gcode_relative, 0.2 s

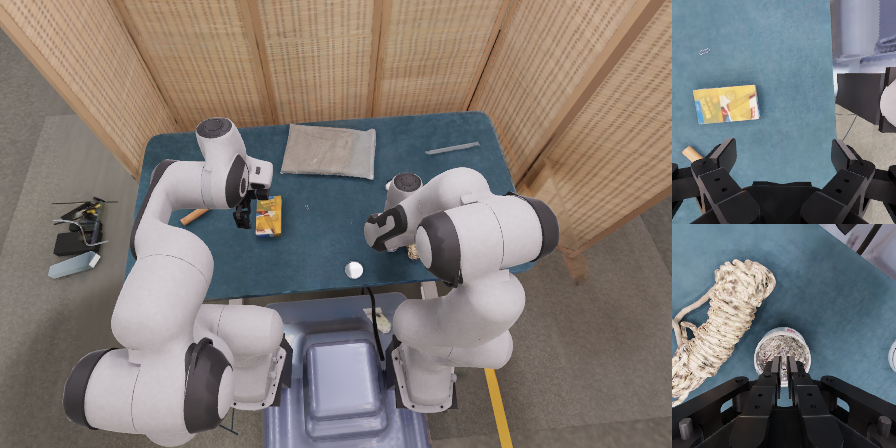R 366 -174 63, 0 -1 -100, -63 78 0, 6. L 324 241 302, -3 -1 -100, -100 2 3, 85. Camera -178 -7 1217, 45 2 -89, 2 -100 -1

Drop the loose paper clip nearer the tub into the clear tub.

T1 G91 G1 X-0.2 Y-1.1 Z0.9 A-0.1 B0.1 C0.0 S0.1
